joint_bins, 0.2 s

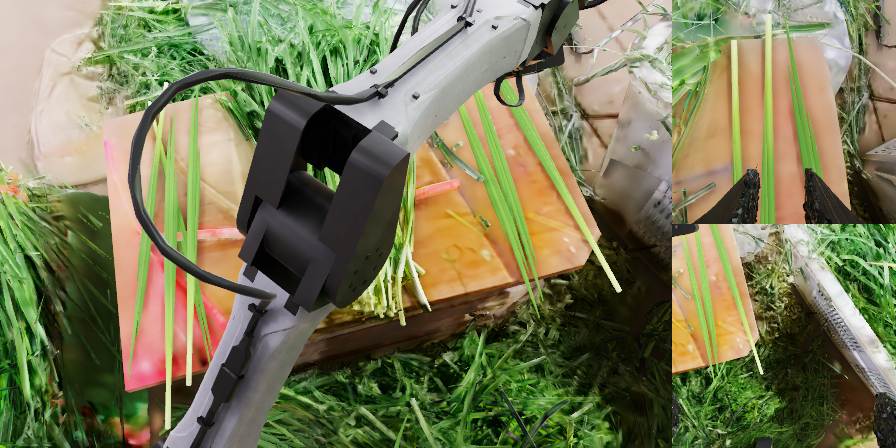R joints -12 76 99 -85 -6 -13, 270 -248 309, 46 2 -89, 3 -100 0, 94. L joints -37 138 127 -51 -22 -43, 499 -81 97, 56 5 -83, 18 -98 6, 24. Camera -7 16 688, 43 12 -89, 5 -99 -10

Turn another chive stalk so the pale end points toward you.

128 128 128 128 128 128 255 130 131 124 138 124 130 67
